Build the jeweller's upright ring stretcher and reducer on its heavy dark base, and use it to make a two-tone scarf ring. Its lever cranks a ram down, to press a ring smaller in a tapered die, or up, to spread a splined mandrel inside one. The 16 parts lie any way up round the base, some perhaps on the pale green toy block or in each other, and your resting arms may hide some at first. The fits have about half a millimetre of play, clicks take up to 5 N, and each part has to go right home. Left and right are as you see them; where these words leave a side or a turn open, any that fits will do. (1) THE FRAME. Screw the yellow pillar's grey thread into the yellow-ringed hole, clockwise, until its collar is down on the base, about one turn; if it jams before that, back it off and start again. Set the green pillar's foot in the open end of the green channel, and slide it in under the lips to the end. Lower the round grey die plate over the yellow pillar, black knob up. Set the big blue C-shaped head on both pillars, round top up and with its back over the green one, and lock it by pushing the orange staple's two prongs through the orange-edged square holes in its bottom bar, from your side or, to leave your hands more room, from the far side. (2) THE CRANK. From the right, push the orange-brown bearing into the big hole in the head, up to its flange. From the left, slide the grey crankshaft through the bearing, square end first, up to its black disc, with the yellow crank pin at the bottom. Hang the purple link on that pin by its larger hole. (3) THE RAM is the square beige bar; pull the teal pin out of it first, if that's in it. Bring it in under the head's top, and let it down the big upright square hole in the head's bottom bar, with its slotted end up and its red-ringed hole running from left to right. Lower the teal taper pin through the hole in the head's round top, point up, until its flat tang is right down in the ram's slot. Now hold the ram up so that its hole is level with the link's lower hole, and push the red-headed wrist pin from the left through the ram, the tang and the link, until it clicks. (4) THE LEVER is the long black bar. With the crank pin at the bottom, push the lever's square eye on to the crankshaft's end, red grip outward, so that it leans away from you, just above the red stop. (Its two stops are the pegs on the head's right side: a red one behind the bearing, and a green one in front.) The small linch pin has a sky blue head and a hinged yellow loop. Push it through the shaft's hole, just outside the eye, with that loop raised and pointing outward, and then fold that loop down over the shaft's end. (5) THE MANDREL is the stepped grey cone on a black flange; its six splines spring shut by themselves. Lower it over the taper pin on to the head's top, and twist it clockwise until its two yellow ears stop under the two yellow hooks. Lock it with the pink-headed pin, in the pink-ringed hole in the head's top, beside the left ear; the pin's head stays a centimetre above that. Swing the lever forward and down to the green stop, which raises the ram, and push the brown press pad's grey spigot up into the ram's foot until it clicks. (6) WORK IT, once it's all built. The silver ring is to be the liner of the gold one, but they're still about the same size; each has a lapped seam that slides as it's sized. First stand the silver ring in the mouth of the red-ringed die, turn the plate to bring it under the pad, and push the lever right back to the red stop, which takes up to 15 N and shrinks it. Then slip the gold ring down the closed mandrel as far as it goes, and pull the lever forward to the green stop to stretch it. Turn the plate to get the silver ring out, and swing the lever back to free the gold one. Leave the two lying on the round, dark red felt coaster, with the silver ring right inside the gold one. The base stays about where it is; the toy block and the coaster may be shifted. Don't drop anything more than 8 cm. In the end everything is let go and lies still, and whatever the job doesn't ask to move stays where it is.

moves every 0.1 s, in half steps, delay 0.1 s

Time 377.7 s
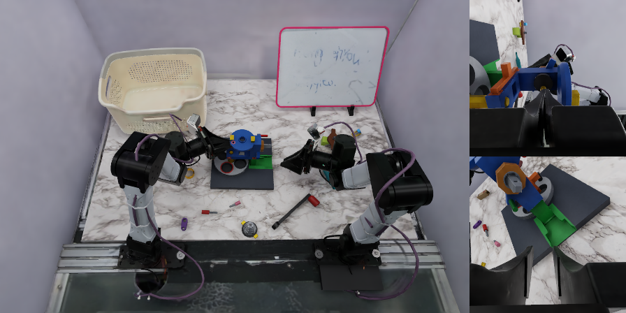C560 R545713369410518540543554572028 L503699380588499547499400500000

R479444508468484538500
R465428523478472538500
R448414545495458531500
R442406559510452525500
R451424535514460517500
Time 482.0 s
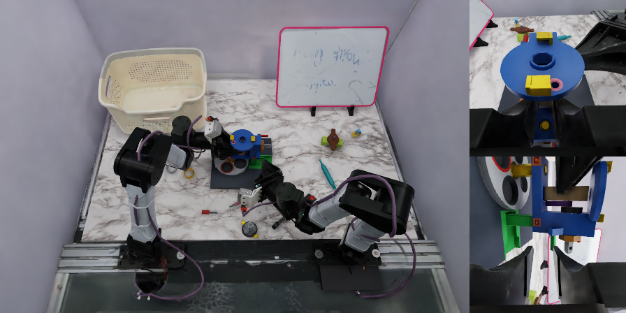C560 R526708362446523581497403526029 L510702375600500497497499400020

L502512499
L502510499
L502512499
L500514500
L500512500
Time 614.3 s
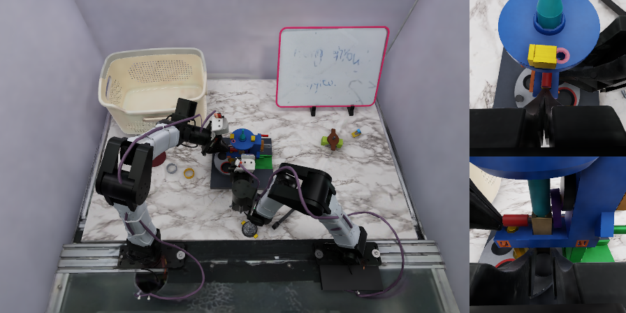C560 R509718375502502600600501498020 L499708377590544503505496400000

R503510498
R502506499
R502504499
R503502498
R503500500
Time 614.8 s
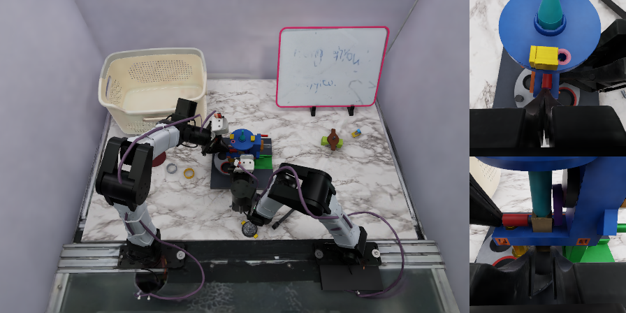C560 R509719374502503600600500498020 L499708376590544502505496400000

hold
R504500499
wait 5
R504500499 L505500497
R504500499 L509500491
R504500499 L510498490499502498500
R504498499 L513496488
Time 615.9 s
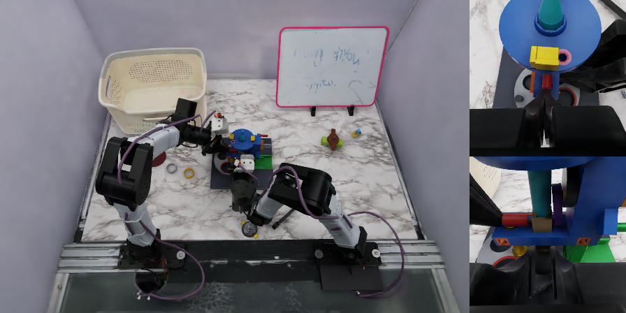C560 R509719374502503600600500498020 L500708377590543503505496400000

R504498499 L516494488500504497500
R504496499 L519492486499506496500
R504498499 L524490485501508494500
L529490482500510493500
R504498499 L534488478500512493500
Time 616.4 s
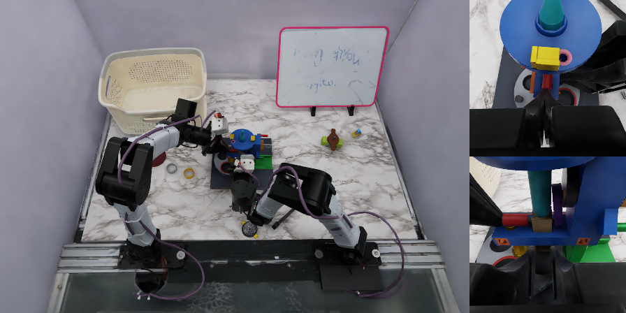C560 R509719374502503600600500498020 L500708376590543503505495400000

R504496499 L537486476500512490500
R503498500 L539484475500514490500
L541482475500514490500
L540484474500514490500
R500496500 L539484475500514490500
L529486482501512492500
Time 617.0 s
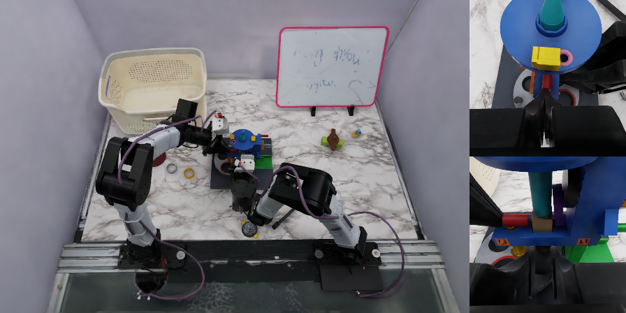C560 R509719374502503600600499498020 L500708376590543503505495400000

L522490486501508494500
R500498500 L516492488502506496500
L511494492503506498500
L508494494502504499500
L502496496503502500500
L499498498501500502500
L493500500502498503500
L494500499
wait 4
L496500498
R500498500 L493500497
R497498500502502503500 L493500497
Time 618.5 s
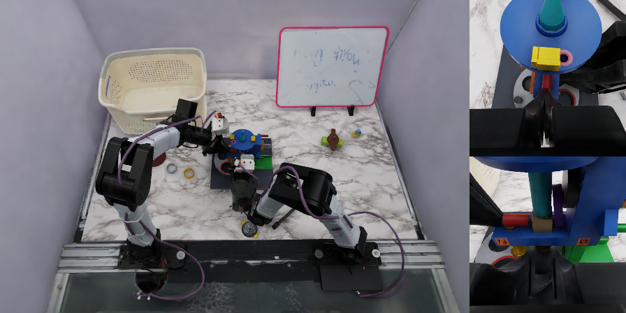C560 R509719374502504600600499498020 L500708376590543503505496400000

R496496498 L493500497
R499496498 L496500498
R501496502 L496500498
R502494503 L496500501
R501494504 L497500500
R501494504 L497500500
R500494503
R501494502
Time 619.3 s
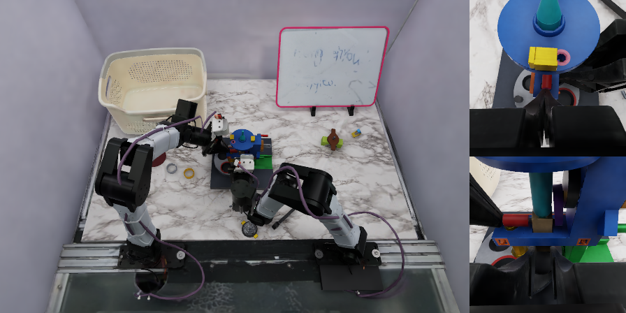C560 R509719374501503600600498499020 L500708376590544503505496400000

R501494502502502503500
R501494502
R501494502
R501494502
R501496502
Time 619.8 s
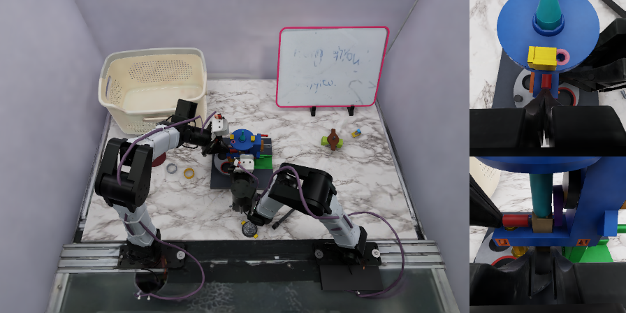C560 R509719374501503600600498499020 L500708376590544503505496400000

hold
hold
hold
hold
hold
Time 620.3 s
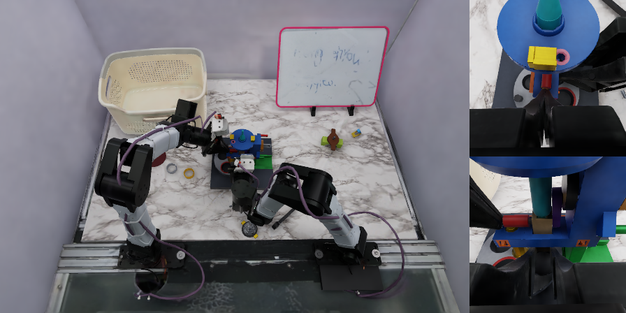C560 R509718374501503600600499499020 L499708376590544503505496400000

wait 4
L502500496499502498500
L507498493
L511498492499504498500
L515496490499506496500
L519494486499506496500
L526492484498508494500
L529492482498510494500
L530490483499510491500
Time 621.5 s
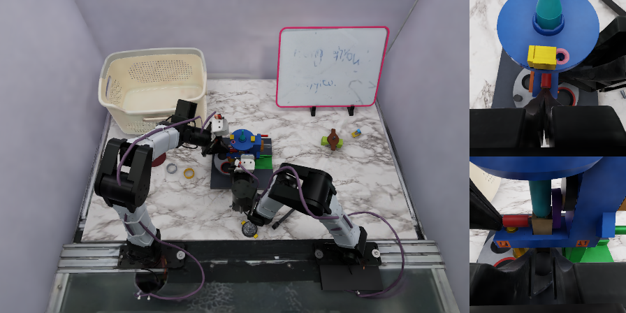C560 R509718374502502600600500498020 L500708376590544503505496400000

L533488481499512491500
L536486482499512488500
L536486482499512488500
L536484482499514488500
L536484482499514488500
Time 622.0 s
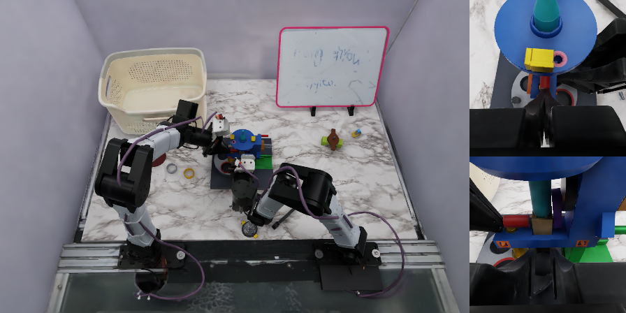C560 R509718374502502600600500498020 L500708375590544503505495400000

L536486482499514488500
L527488486500510490500
L519490492500508493500
L514492495501506494500
L512494496501504494500
L508496497500504497500
L504496499500502497500
L501498502502502499500
L497500502501500502500
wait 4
L509496496502504499500
L519494492501508494500
R500504500 L525490487500510493500
R500506500498500497500 L532488482500512490500
R500506500 L534486483500512490500
R502506499 L533486481499512488500
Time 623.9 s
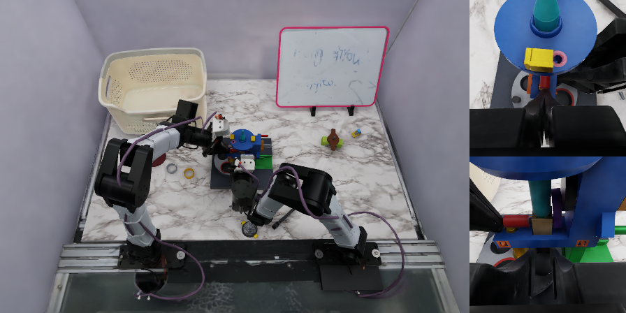C560 R509718374502502600600500498020 L500708375590544503505496400000

R500504500 L542482477500516486500
R500502500 L552478470500520483500
R500500500500500500500 L551478471500520483500
R497494500 L542478477500518483500
R497496500 L541478478500516483500
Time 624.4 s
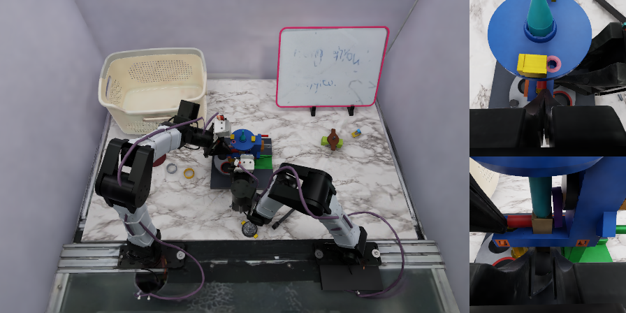C560 R509718374503503600600499497020 L501708374590544501504496400000

R497500500 L541478478500516483500
L531482485500512486500
R497498500 L523486491500508490500
R497498500 L515488497501506492500
R497498500 L515490497501506492500
L509492499501504494500
R497498500 L504494502501502494500
L501496504500500497500
R497498500 L497498507
L496500508502498499500
L494500509501496502500
L496500508
L496500508
L496500508
L496500508
L496500508
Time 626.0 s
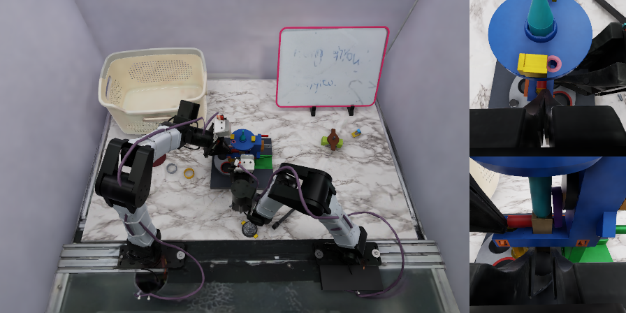C560 R509718374503503600600499497020 L501708375590544502504495400000

L496500508
L496500508
L497500507
L497500507
L497500507
L497500507
L497500507
L499500506
L499500506
L499500506
L499500506
L501500504
L501500504
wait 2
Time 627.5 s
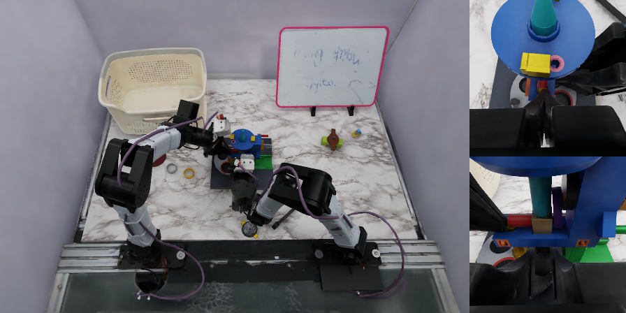C560 R509718375502503600600500498020 L501708375590544503505495400000

hold
hold
hold
hold
R500498500500500500514 L490500497
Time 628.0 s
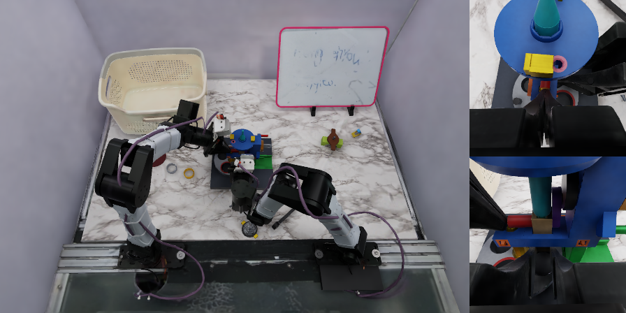C560 R509718375502503600600500498020 L501708376590544504506496400000

R500498500500500500513 L485500496
R502500499500500500511 L479500495
R509502499 L477498492
R510502500 L479500488
R510502500 L480498485494504499500
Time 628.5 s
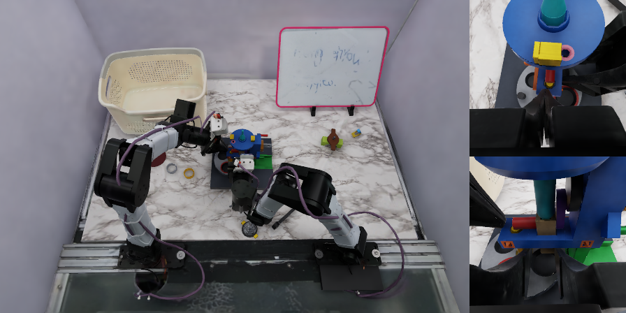C560 R508718375500502600600501500032 L497709377589545506508497400000

R509502499 L487494485496506498500
R509502499 L496490484497508495500
R507502500 L504486485498508494500
R507502500 L509484489500508493500
R507502500 L510482490500508493500
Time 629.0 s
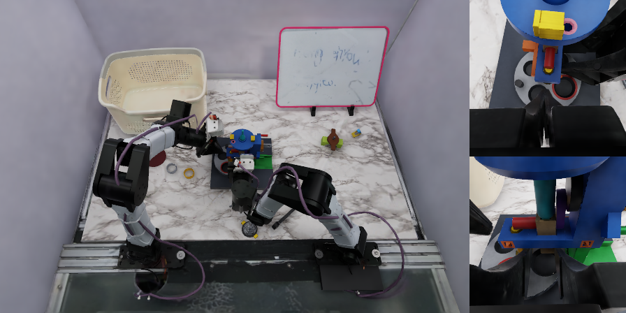C560 R508718375500502600600501500032 L494710376588547505509495401000

R507502500 L510482490501508492500
R506502498 L510482490501508492500
R504502499 L511482492501506492500
R504502499 L510482493500506493500
R503502500 L510484493500506493500
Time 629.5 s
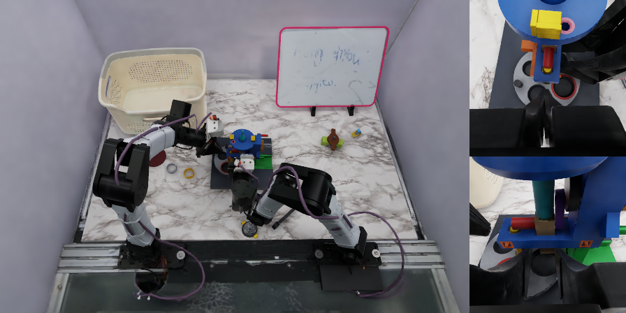C560 R508718375501502600600501499032 L494710376588547504508495400000

L508486494500504493500
L505492494
L504496495
hold
hold
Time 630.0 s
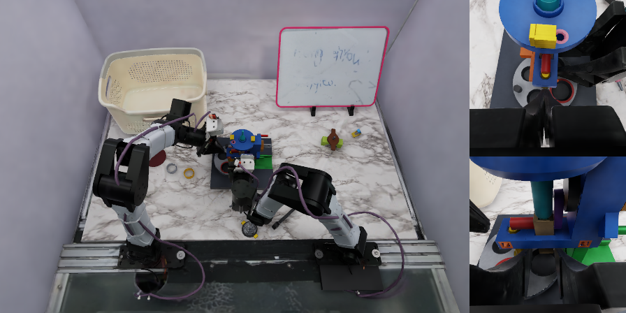C560 R508718375501502600600501499032 L495708375590544502505495400000

hold
R502504479 L476490500501490504500
R501506457499502498500 L451478501499482508500
R502500447 L424470498498472511500
R497490441 L405476492492464516500
R496482446 L402490484486462518500
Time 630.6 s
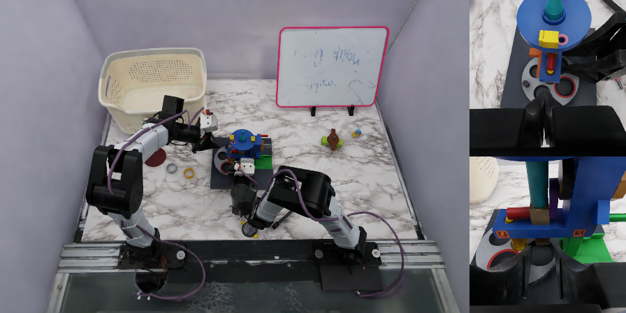C560 R509719369503503600600498497032 L488699377589543513513501401000

R498480450 L404502476482460520500
R499482451 L405508470480458520500
R499488451 L409512466480460520500
R497490458497498500500 L407510463478458518500
R497490465 L406512459478456518500
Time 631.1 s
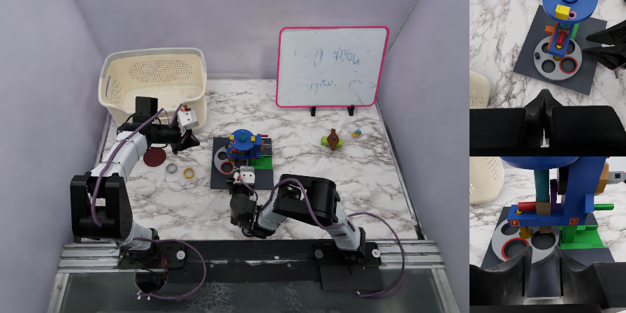C560 R508714361503502600600501497032 L473692374582548531534502406000

R496494471496496498500 L412518457477460516500
R495496472496496498500 L415520450476458517500
R495498469495494496500 L415520447476456517500
R495500472497494495500 L423528447474460516500
R496504484495494496500 L422528440476458515500
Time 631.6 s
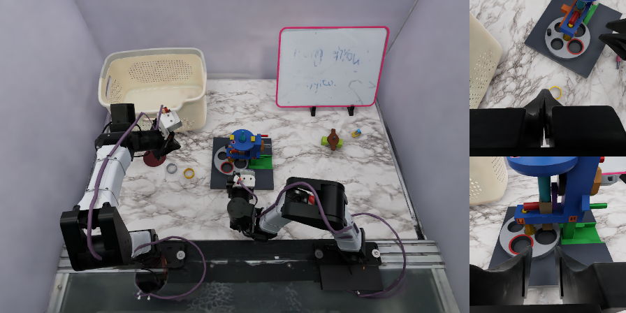C560 R507711357502503600600503498032 L459687367570554547554502416000

R496510498492494496500 L422530436476456515500
R497512502492494496500 L431534441475460513500
R493510507490492500500 L432532436475456513500
R488508511490490500500 L433534430474454511500
R487510509490490500500 L442540436473458510500
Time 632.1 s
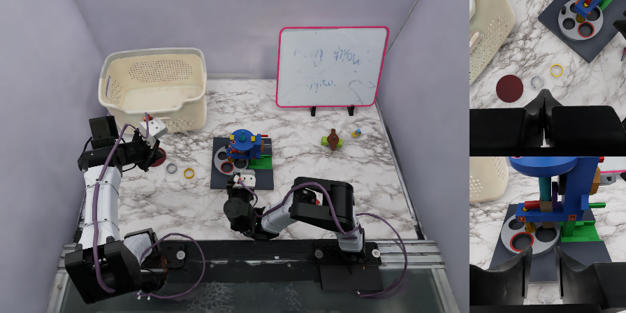C560 R508711357502506600600502498032 L448685358555559559571503430000

R484508512488488501500 L459538453476470507500
R477506512488486504500 L477538475478482504500
R474502516486486505500 L481542487480488502500
R473500517487486507500 L483540490480490502500
R475500513486488508500 L483538493482490503500
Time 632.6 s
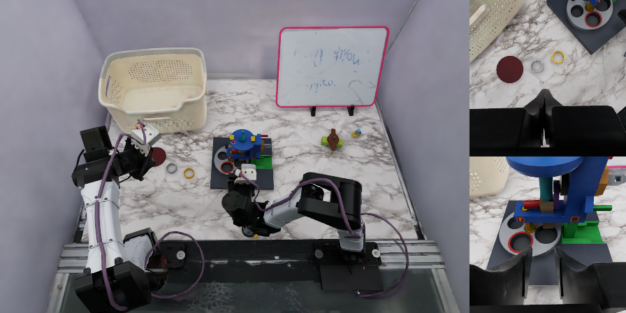C560 R508712360498512599600502502032 L444685353548562562577504436000

R480504510485490506500 L483538493482490503500
R483504507483490507500 L485532493485492503500
R485504506483492507500 L489520495491494501500
R486504505483492507500 L494506499
R485504506483492507500
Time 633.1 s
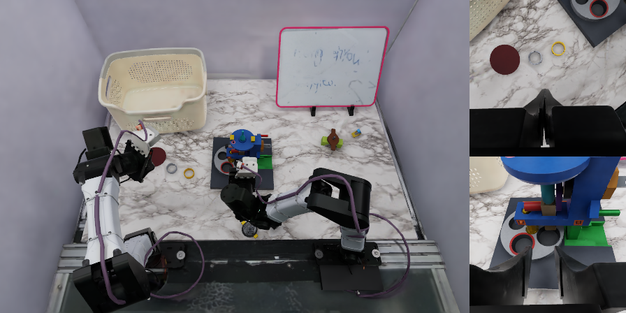C560 R508712362495520598600505504032 L442690352545567558580499440000

R486504505483492507500
R487504507483492507500 L503496500
R488504504484494509500 L503496500
R488502501483496510500 L501496502
R492502499483496510500
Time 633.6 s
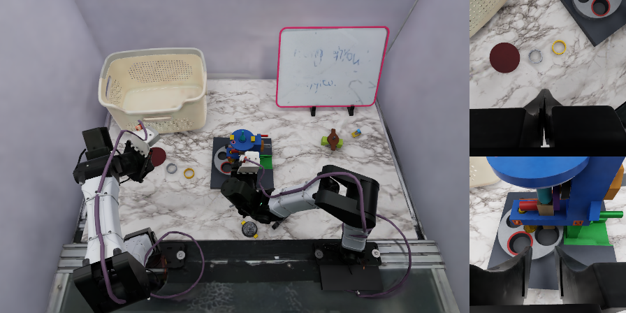C560 R509714363493528596600507505032 L442690352545568559580499440000

R493500500483496510500
R494500499484498509500
R494500499483498507500
R494500499483498507500
R496500498481498508500
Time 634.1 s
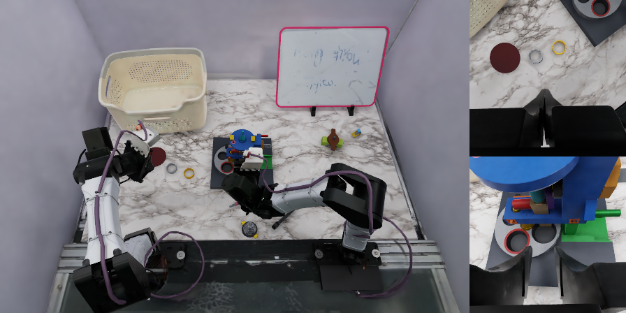C560 R510714363493536593599510504032 L442690352545567559580499440000

R499498498483500510500
R498498497483500510500
R498498494484500509500
R498498494484500509500
R504500492480502510500
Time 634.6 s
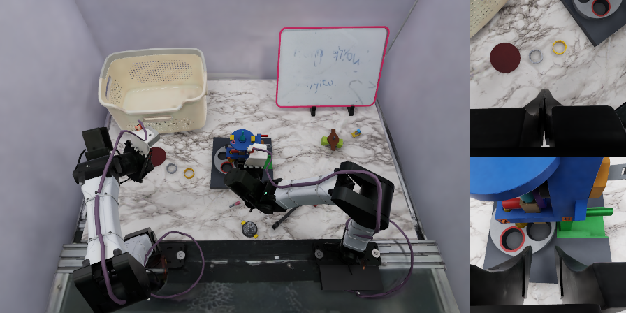C560 R513715363493543590599513501032 L442690352545567559580499440000

R507500493475504510500
R513498491474506511500
R517498486471508511500
R520500480471508511500
R521502478470510509500
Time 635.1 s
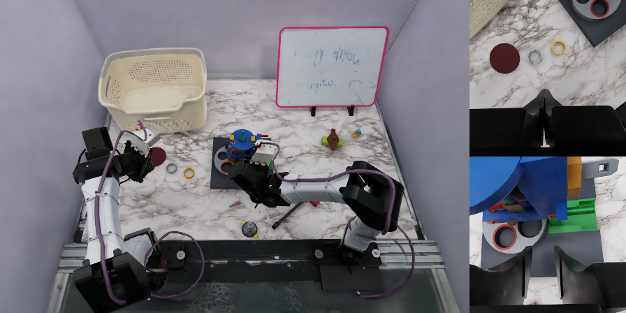C560 R517715362495554584598517494032 L442690352545567559580499440000

R521502478471510508500
R518500477474510509500
R514500478477508509500
R507498483483506507500
R505498487485504506500
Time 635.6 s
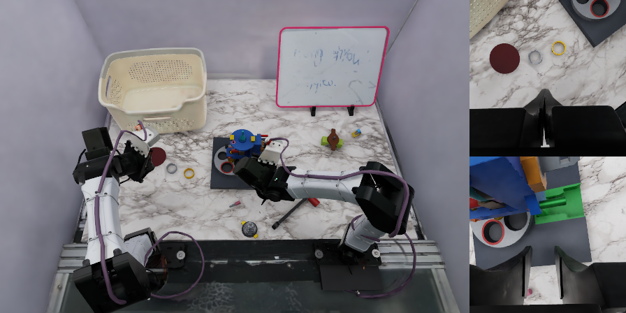C560 R522715359498564576597519486032 L442690352545567559580499440000

R503496488486506505500
R506494488485506506500
R506492488486506508500
R501492492487504507500
R497494492492502506500
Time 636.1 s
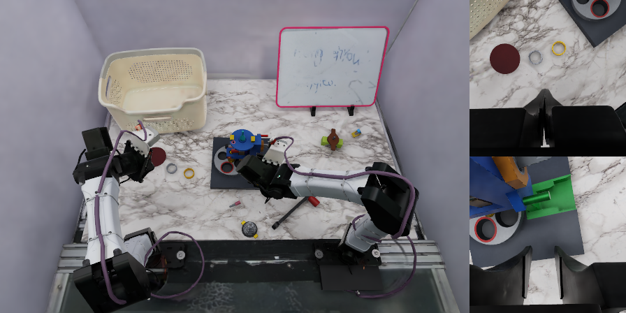C560 R525715357500569572596520481032 L442690352545567559580499440000

R492496496492502503500
R490496497
R489494498
R490496500
R492498499
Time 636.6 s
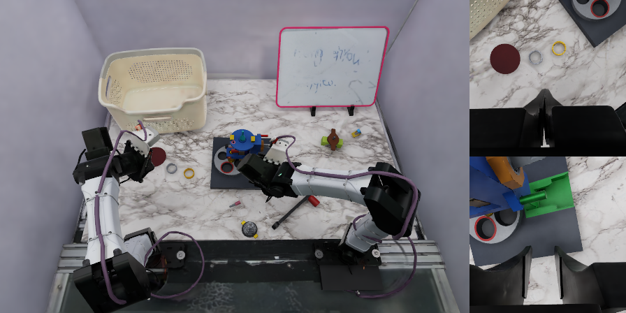C560 R524714357500571571596521480032 L442690352545567559580499440000

R496502498
R499506498
R500506500
R500506500
R500504500
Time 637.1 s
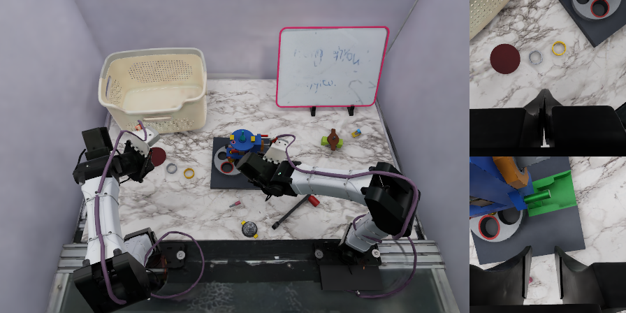C560 R524714356499571570596521480032 L442690352545567559580499440000

hold
hold
R510498493496504501500
R522498486490508503500
R532496479484514504500
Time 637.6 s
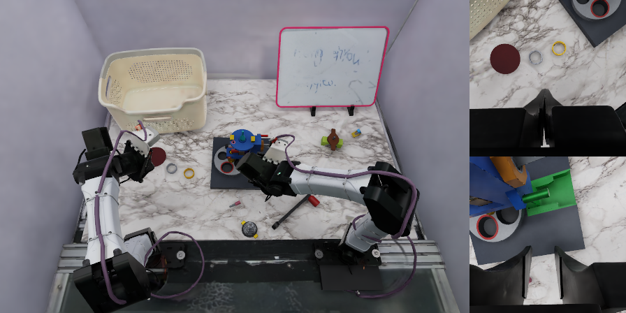C560 R525715356501573569596520478032 L442690352545567559580499440000

R537490476479516505500
R538482470479518508500
R535476467479518508500
R538478463479518508500
R539482462477518506500
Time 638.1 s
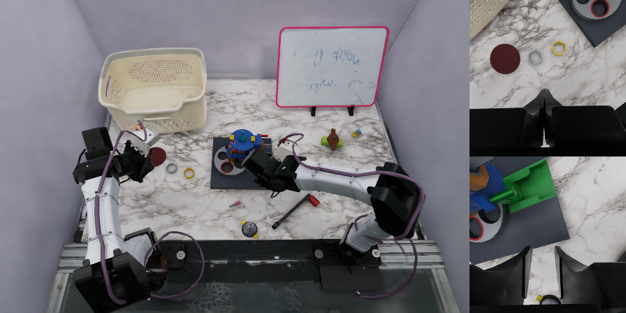C560 R531714352506581559592518466032 L442690352545567559580499440000

R551480451472524505500
R563476440467532506500
R572470429462538505500
R579468421461542504500
R559478435470530502500
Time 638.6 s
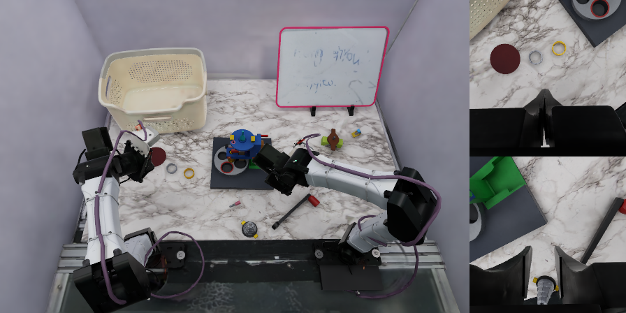C560 R540710344512590542583514446032 L442690352545567559580499440000

R559478431468532501500
R561478427467534499500
R567498432467536499500
R566518441472534498500
R552528453478524496500
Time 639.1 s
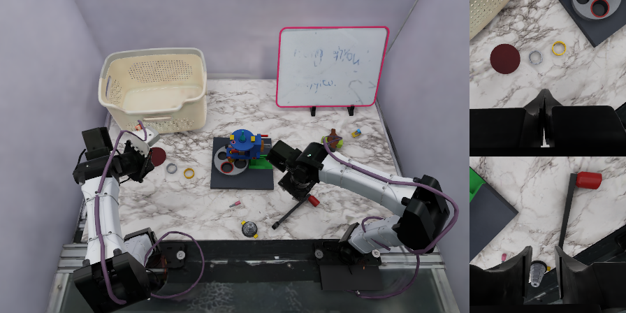C560 R549706336516595525570507429032 L442690352545567559580499440000

R541546461481512494500
R530550473487504495500
R524550483492502496500
R518540487493500497500
R513534491
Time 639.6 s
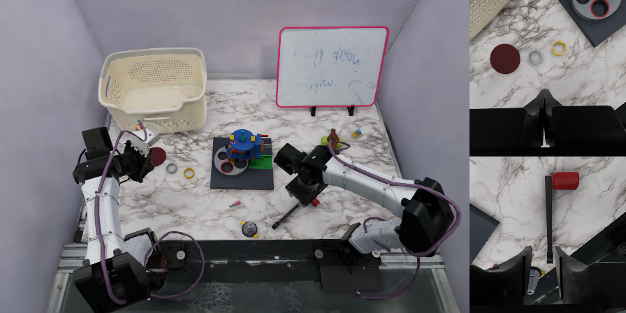C560 R554713333519597518565501424032 L442690352545567559580499440000

R511532492
R516538488495496496500
R517538486495496496500
R517538486495496496500
R516534488495496496500
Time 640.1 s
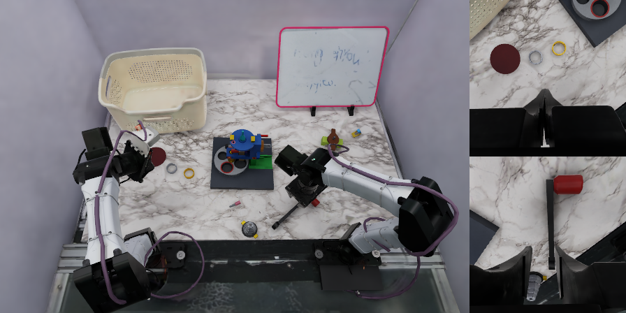C560 R554716334518597518564503423032 L442690352545567559580499440000

R515532490495494496500
R515526487494494495500
R514522485494494495500
R514518482494496495500
R516518481494496495500
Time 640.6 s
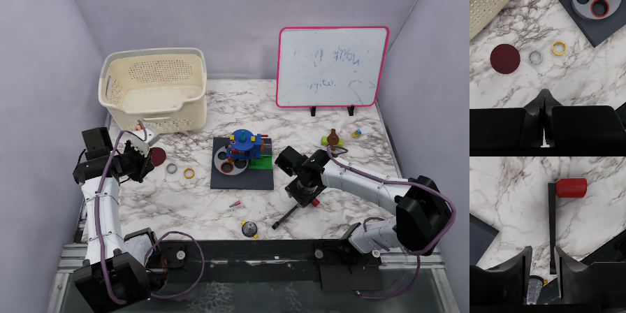C560 R554718335517597519564504423032 L442690352545567559580499440000

R516518481493496493500
R516518481494496495500
R514514482494496495500
R509508489495496496500
R504502495
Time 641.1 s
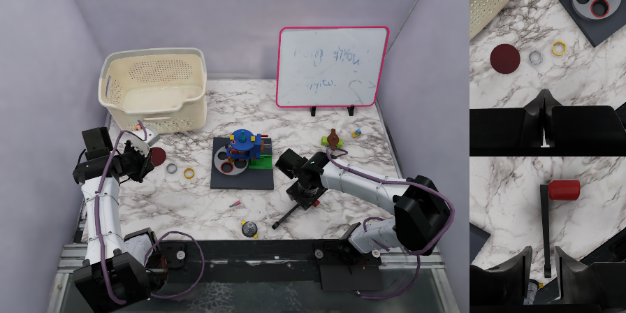C560 R556720333520597517565500424032 L442690352545567559580499440000

hold
hold
R506516501500500500495
R508530501499500498495
R510532503
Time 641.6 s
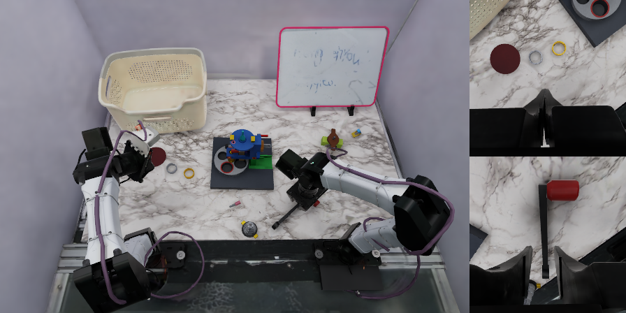C560 R557722332520597516566499425029 L442690352545567559580499440000

R504530509
R499524513
R499524513
R500522510502500503500
R500518510
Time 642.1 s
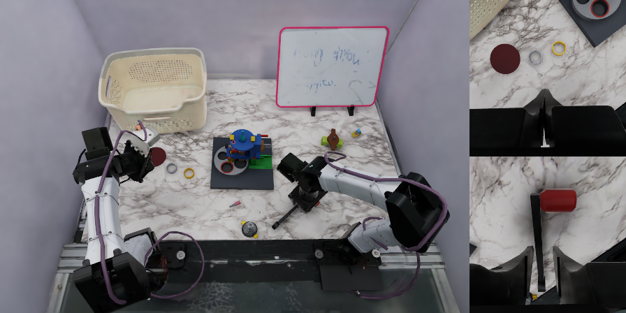C560 R558727333521597515566497425028 L442690352545567559580499440000

R498518511
R498518511
R500518510
R499512508
R497506507
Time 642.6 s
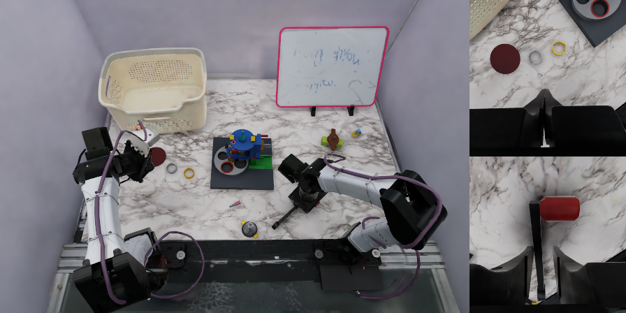C560 R559730333521597515566497425028 L442690352545567559580499440000

R496502508
R496502505
R498502504
R498502504
hold
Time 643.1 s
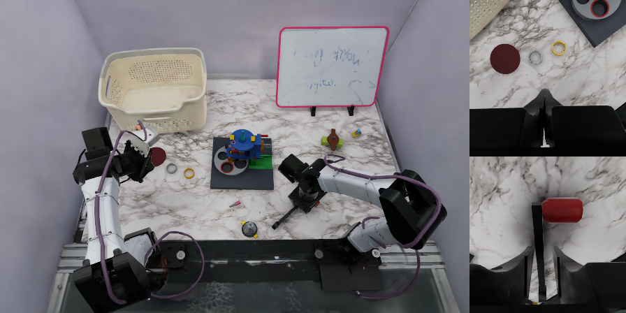C560 R559730334520597516566499425028 L442690352545567559580499440000

R500502503500500500472
R501500502500500500472
R500500500500500500482
R500500500500500500490
R500500500500500500490
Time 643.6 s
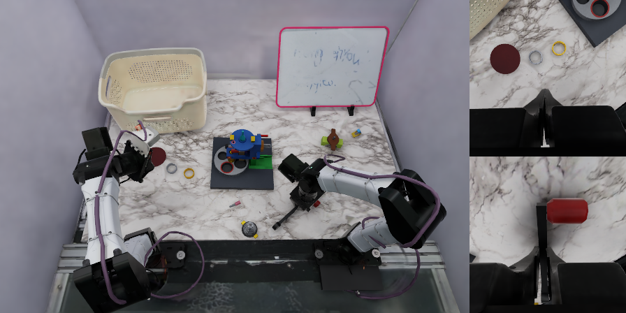C560 R558731334520597516566499425010 L442690352545567559580499440000

R502500499500500500490
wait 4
R502478499
R502456499
R502456499
R497460502
R491470509
R491478509
